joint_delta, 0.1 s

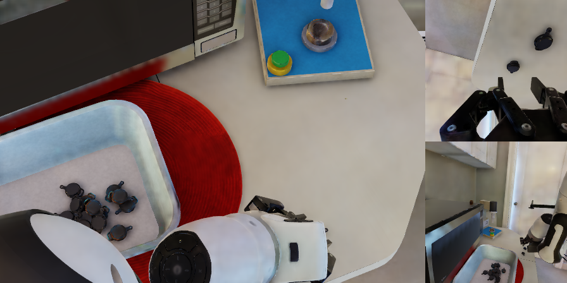R joints 46 59 -30 -140 54 197 43, 440 -142 50, 22 -58 -78, 93 38 -2, 46. Camera 162 90 954, 45 -14 -88, -31 -95 0

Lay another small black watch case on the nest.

R488506506496481526516499
